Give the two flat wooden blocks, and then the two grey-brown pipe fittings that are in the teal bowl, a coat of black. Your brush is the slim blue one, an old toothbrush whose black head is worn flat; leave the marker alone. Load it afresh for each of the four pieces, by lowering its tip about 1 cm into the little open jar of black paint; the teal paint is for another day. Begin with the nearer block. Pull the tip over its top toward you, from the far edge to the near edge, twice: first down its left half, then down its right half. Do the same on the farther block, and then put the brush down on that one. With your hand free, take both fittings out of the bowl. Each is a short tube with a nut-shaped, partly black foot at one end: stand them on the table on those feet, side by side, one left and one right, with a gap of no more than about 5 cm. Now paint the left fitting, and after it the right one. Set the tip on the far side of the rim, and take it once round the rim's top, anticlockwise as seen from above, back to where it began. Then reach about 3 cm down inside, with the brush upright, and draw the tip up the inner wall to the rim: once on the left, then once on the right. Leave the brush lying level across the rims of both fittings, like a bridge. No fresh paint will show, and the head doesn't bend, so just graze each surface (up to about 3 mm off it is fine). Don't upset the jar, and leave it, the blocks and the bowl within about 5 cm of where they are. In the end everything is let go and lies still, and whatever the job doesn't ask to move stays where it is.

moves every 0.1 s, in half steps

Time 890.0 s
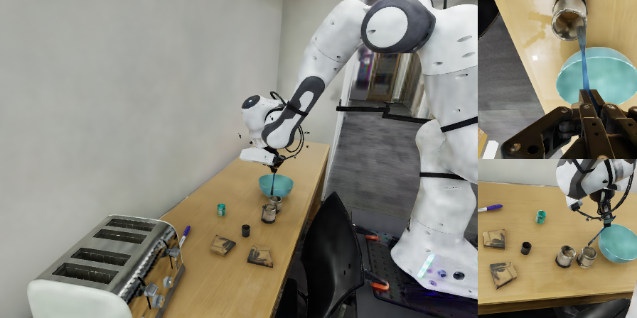C521 R538604490533585540416507554007e582474400

R541512437544474514493
R535530448543474516493
R526542458540474516493
R504550473528484505493
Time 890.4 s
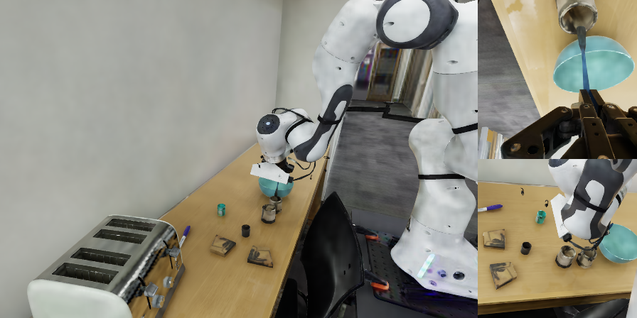C521 R542607486524574563410493543007e582472392

R484558490517494494493
R467556491511502483493
R460552487509506479493
R470526471502506483493
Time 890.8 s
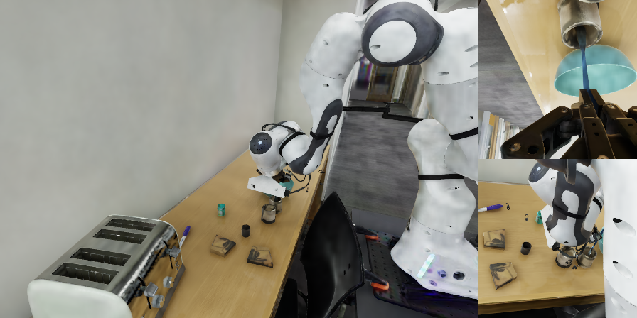C521 R540614483531568567410498544007e574479387

R481500459497504492493
R495478470492504500493
R505462483487506505493
R510456487485506505493
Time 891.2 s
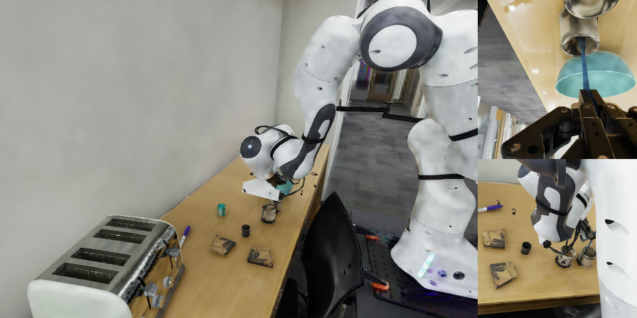C521 R538613480535568565411501546007e572480386

R512454487483506506493
R508450494482506508493
R506446500482506508493
R510482515485502507493
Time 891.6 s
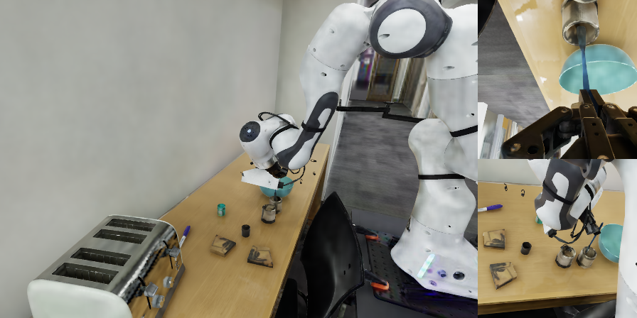C521 R538607482536572559413503549007e577476389

R512518531490496507493
R518552542494492506493
R509558534496492504493
R495560526499486504493
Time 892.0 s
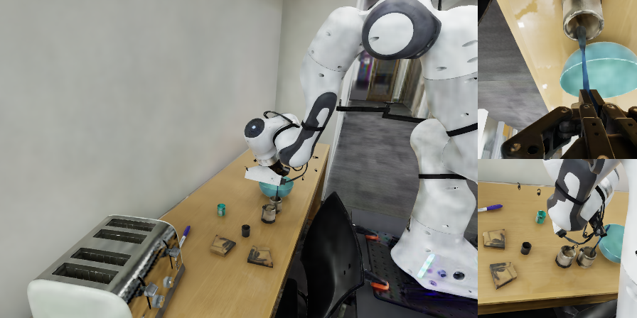C521 R541611487535575557413503550007e576477393

R476556519499482504493
R482528516501490501493
R496502516501502499493
R499480510503512497493
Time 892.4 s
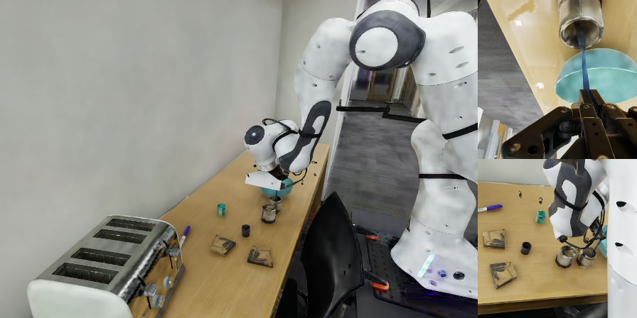C521 R541615490535574558412504548007e572480394

R499468501504520496493
R494460500503522494493
R490458502501522493493
R490456502501522493493
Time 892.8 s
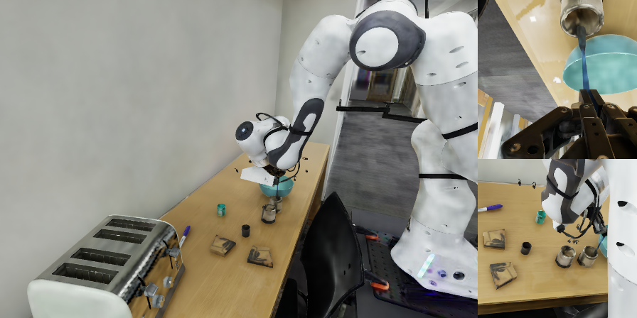C521 R541610490545571554419506558007e572481394

R490456502503522491493
R494456503503516494493
R499456504501508499493
R502468504
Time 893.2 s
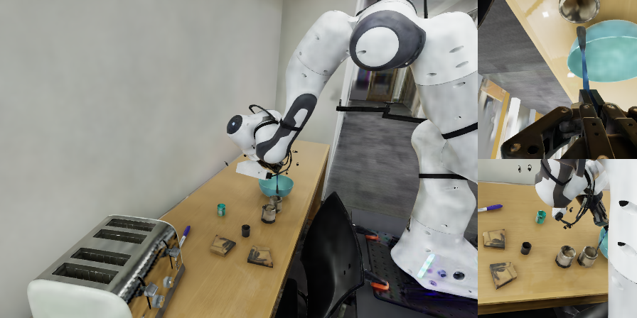C521 R540604491551569552424508565007e572481394

R504480501
R504484498
R504488498
R504488498
R504488498
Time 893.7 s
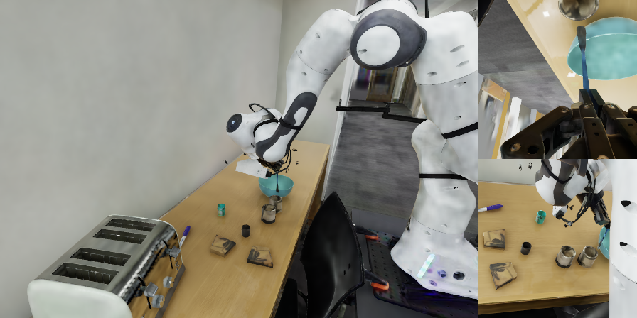C521 R540603491551569551424508565007e572480394

R504488498
R506492497
R507496496
R507500496
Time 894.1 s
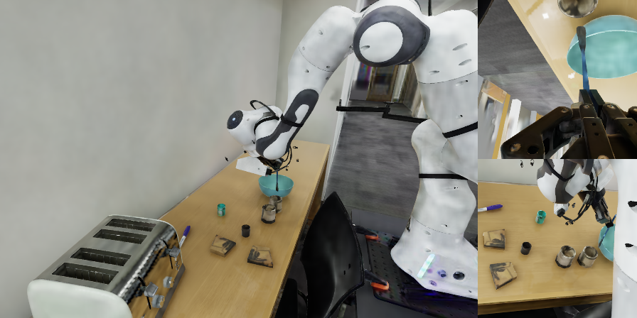C521 R540602491551570551425508565007e574479394

R504502496
hold
hold
hold
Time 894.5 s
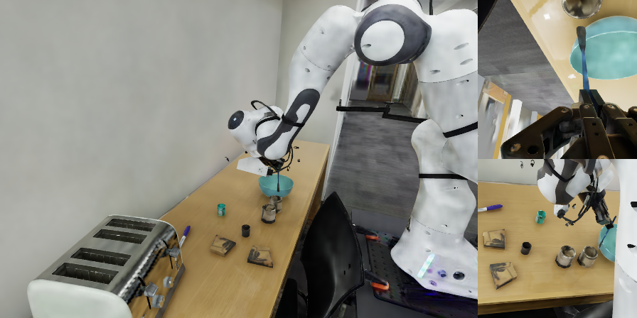C521 R541602490551570550425508565007e574479394

R497500503
R497500503
hold
hold
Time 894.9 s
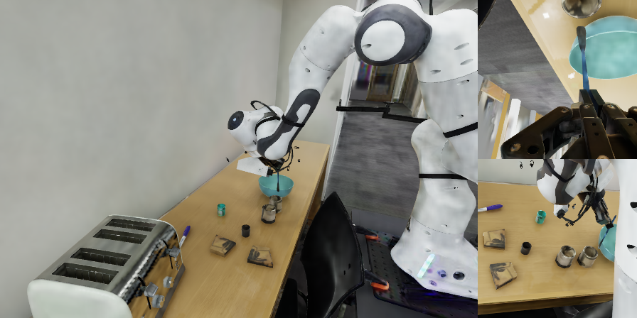C521 R541602490551569551424508565007e574479394

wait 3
R502502504488500510493
R504502504474498519493
R509504505461496526493
R511504503453496532493
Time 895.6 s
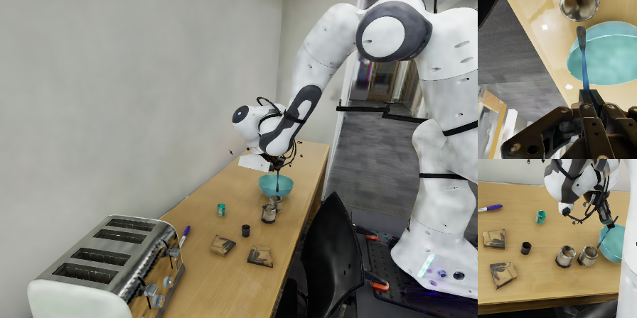C521 R541602492546576545423509563007e577477397

R511504497449496537493
R507508490447496538493
R502512486447494538493
R500516486450494538493
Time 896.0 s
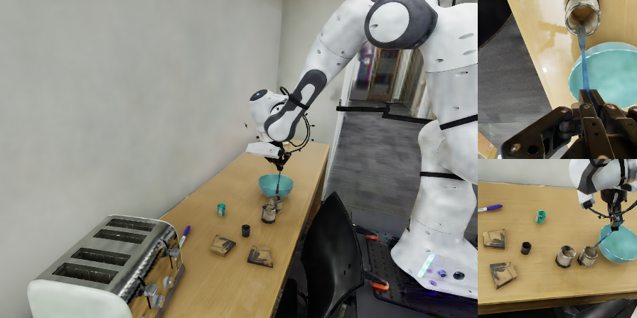C521 R544604493531592525420511559007e586472404

R495520487450494538493
R494524489451494537493
R491528489451494537493
R488528492454494537493
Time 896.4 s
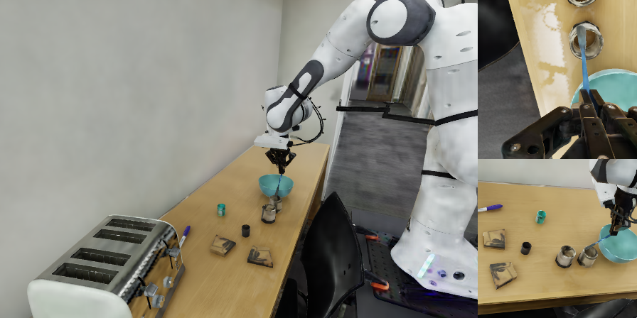C521 R545607491515599503417511555007e591472411

R484530493453494535493
R481532493453494535493
R477538492450494532493
R474546492450494532493
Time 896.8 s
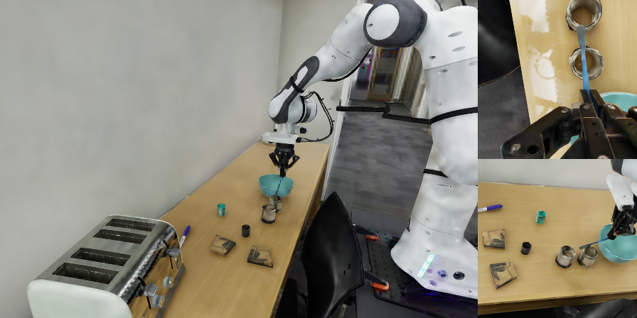C521 R546610489498598482414508551007e594473419

R470552491449494534493
R467556491449494534493
R464558488449494537493
R462558488449494537493
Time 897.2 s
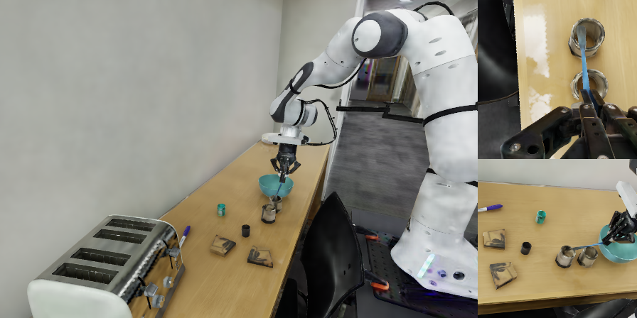C521 R545617486485590460412506546007e594480429

R459556488450496535493
R459550491456496532493
R459544494462498528493
R462532500474500522493
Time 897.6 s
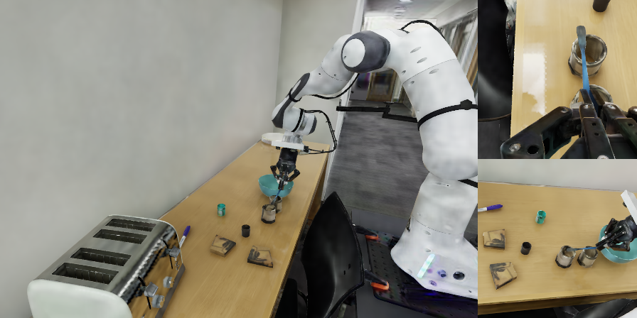C521 R543623484476579444410503543007e593489439

R465526499479500516493
R466520501485502513493
R469518501486502512493
R472520501486502512493
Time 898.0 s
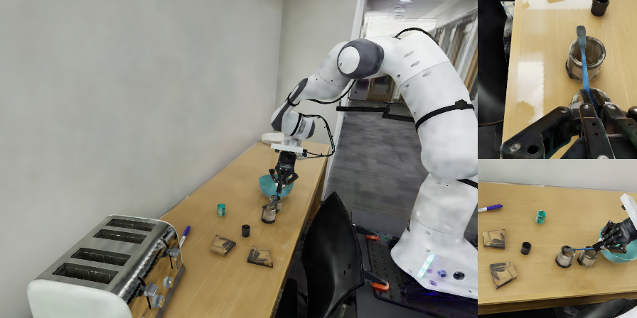C521 R542626483474576440410503543007e593493442

R476522499486502512493
R477522501486502512493
R479518502488504510493
R477512503490504510493
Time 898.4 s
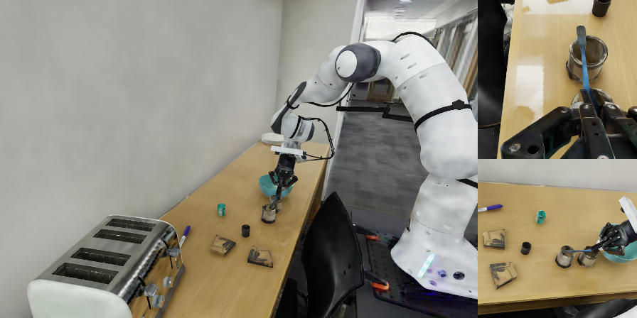C521 R542629483473574438409502542007e592495444

R477506503492504509493
R477502503492504509493
R477502503492504509493
R477502503492504509493
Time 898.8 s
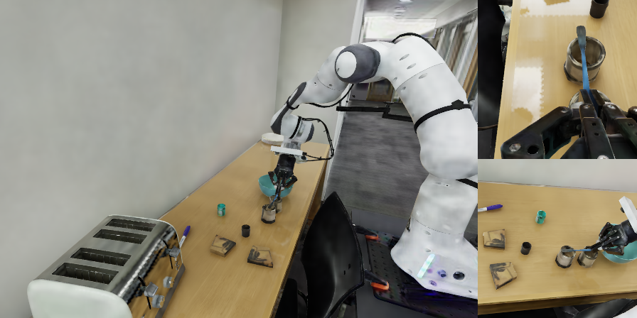C521 R540629483472573438410501543007e592496444

R483504503493502507493
R490506504496502504493
R496506502
R499502501
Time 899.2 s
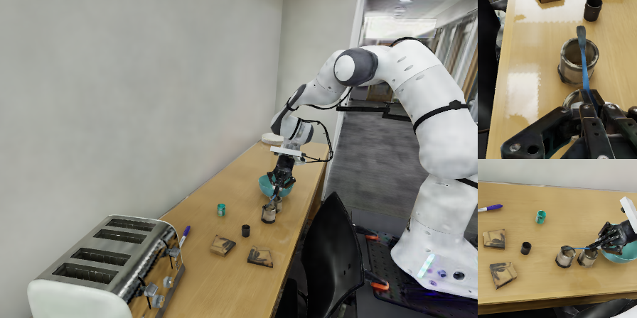C521 R539630483469570436410500544007e592498446

hold
R499496499
R500496497
R503496497
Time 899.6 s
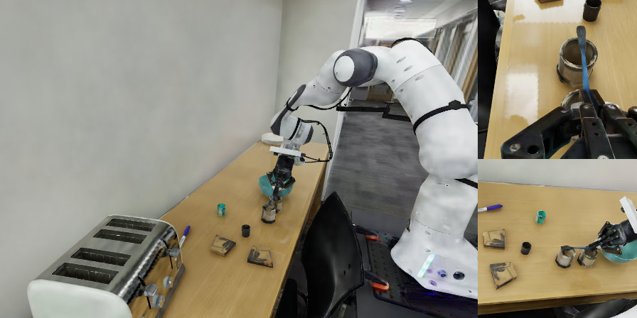C521 R538630483469570436410500544007e592498446

R503496497
R503498497
R503498497
R503498497
R503498497
R503506497
R504516498499498499493
R504516498
R504516498
R503516500
R503514500
R501512501
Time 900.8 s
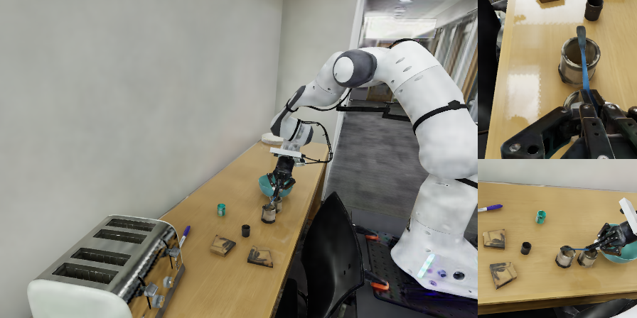C521 R539631483469570436410501544007e592499447

R500508503
R496512510
R495516514
R497510509
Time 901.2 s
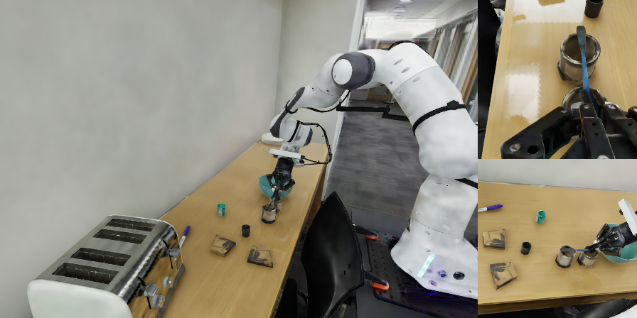C521 R539633483469570436410500543007e592500447

R503506500
R503500497501500499514
R503496497501500499510
R503496497501500499510
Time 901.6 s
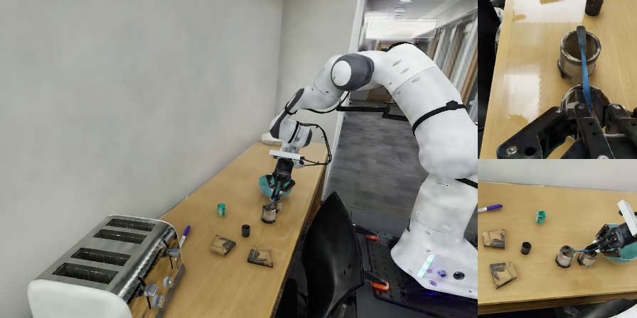C521 R539633483470570435410501543016e591501448

R503496497
R503496497
R503496497
R503496497
R503496497
R504496498
R504496498
R504496498
R511474488
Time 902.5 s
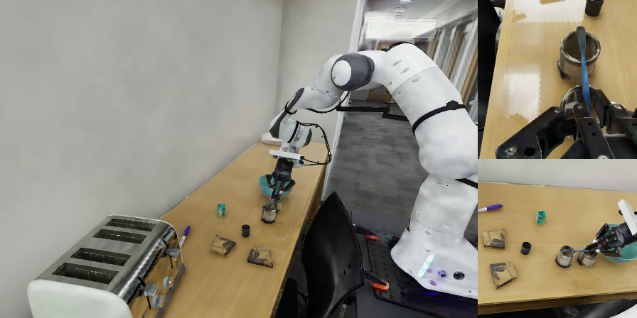C521 R539633483470570435410501543017e592501447

R518452478
R511470480
R501498484
R504474496500500500540
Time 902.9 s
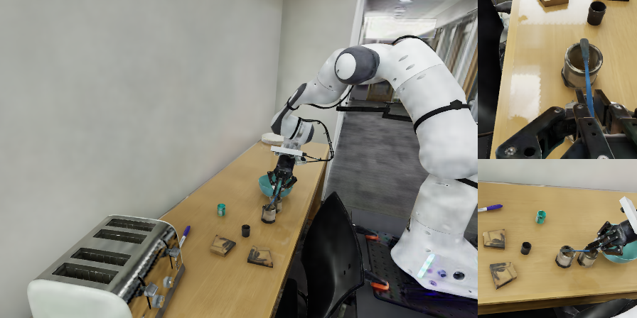C521 R539628481470570435409500543019e593496445

R510444507500500500540
R513396515501502499540
R516354518500502500540
R506356517499502499540
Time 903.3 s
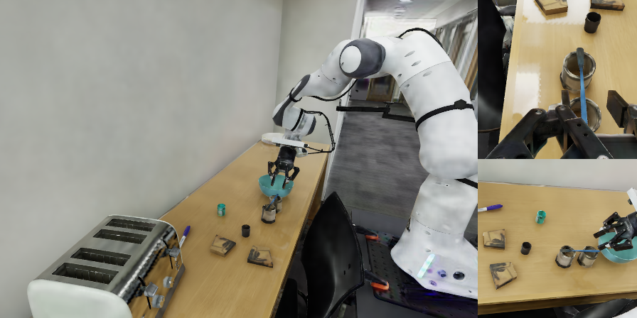C521 R540617484470571436409499542050e595491442

R498374514497502497540
R497424506497502497533
R499468499496502496525
R500496497494502497516
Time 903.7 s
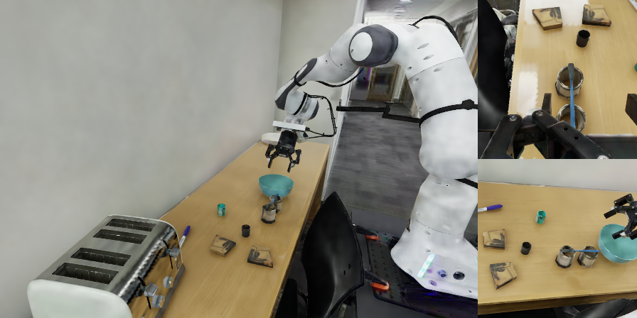C521 R540603486469572437409498542084e598485438

R503508494494502497508
R501508496494502497500
R501506499494502497500
R499504501
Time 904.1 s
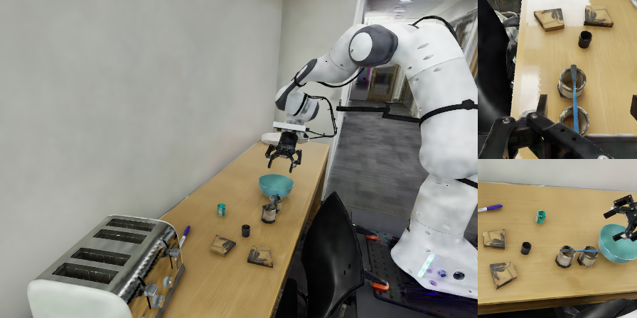C521 R540604485470571436409499542088e598485438

R499504504
R497502506
R495500509
R495498509
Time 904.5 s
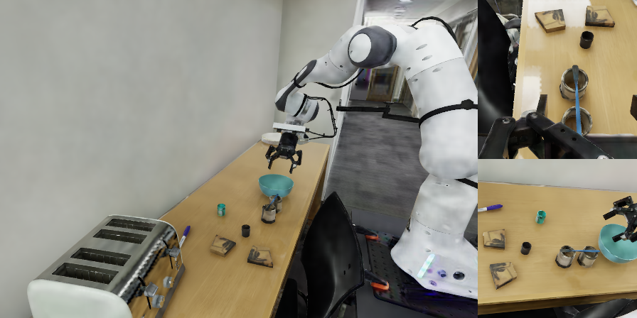C521 R540604485470570436410501543088e598485439

R494498506
R496500504
hold
hold
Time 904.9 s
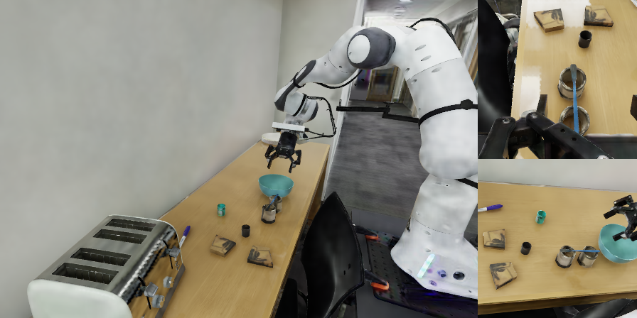C521 R540604486470570436410501543088e598486439

hold
hold
hold
hold
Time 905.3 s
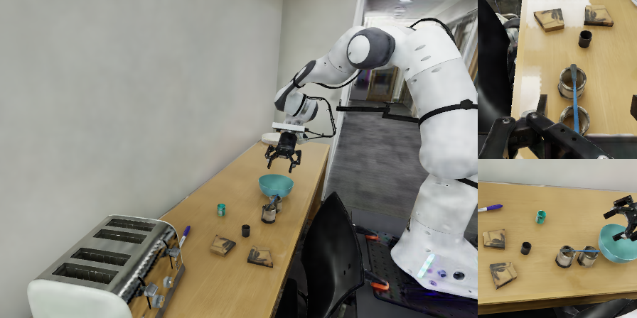C521 R540604486470570436410501543088e598486439

hold
hold
hold
hold
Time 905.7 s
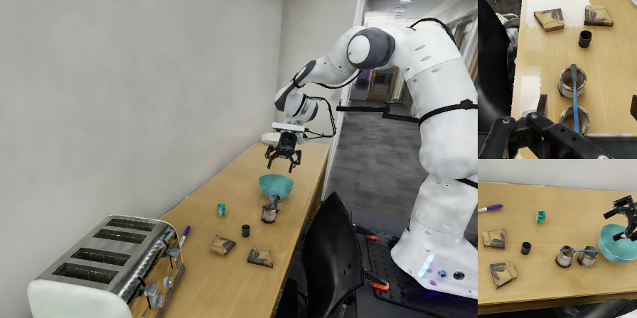C521 R540604486470570436410501543088e598486439

hold
hold
hold
hold
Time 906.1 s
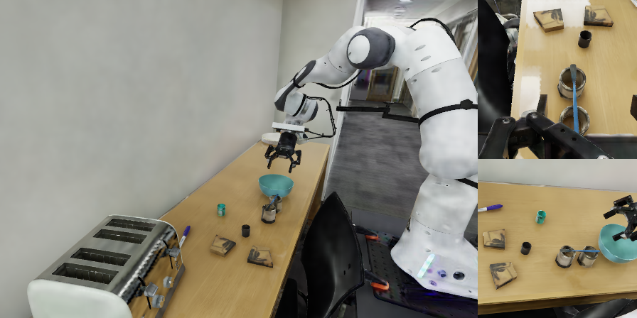C521 R540604486470570436410501543088e598486439

done
